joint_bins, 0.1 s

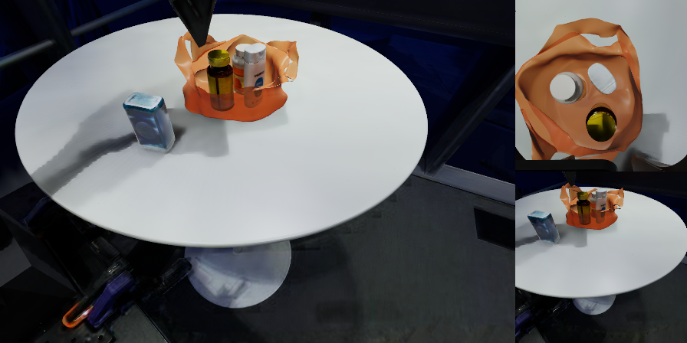R joints 4 119 116 -70 17 42, 438 14 151, 30 -26 -92, -65 -76 1, 64. Camera 149 -347 312, 53 40 -75, 64 -77 3

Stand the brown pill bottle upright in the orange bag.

128 128 129 127 128 128 220
